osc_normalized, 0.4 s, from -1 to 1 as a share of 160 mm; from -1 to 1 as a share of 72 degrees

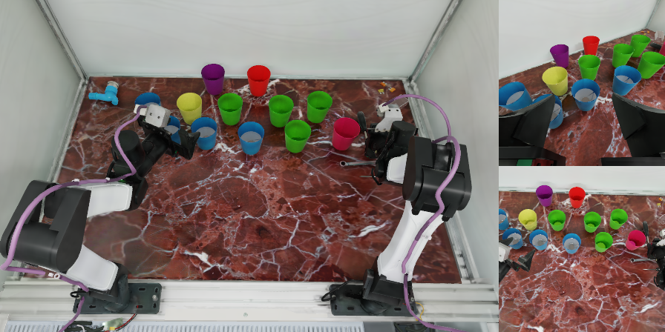R 466 -374 29, 89 3 -45, -3 100 1, 5. L 402 170 174, 87 -49 -4, -49 -87 1, 90. Camera -170 -6 923, 52 0 -86, 1 -100 1

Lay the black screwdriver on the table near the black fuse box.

[-0.004, 0.000, -0.026, 0.000, 0.004, 0.000, 1.00, 0.000, 0.000, 0.000, 0.000, 0.000, 0.000, -1.00]
